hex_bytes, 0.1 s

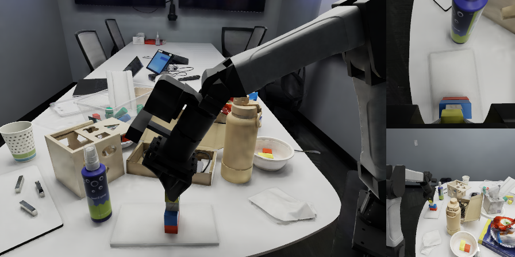R -28 348 401, -46 89 2, 6 1 100, 27. Camera 458, 1 44 90, 100 -3 0

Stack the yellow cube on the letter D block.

8047F980182080F7FFBA9
